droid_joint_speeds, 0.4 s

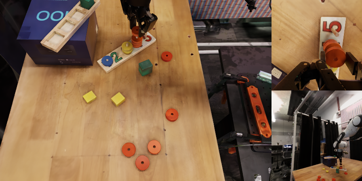R joints -4 14 -10 -119 4 133 -60, 565 -126 78, -1 0 -100, -71 71 1, 36. Camera 530 328 552, 4 -45 -89, -100 -9 0

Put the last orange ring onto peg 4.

[0.00, 0.02, 0.00, -0.01, 0.01, 0.03, 0.00, 0.99]
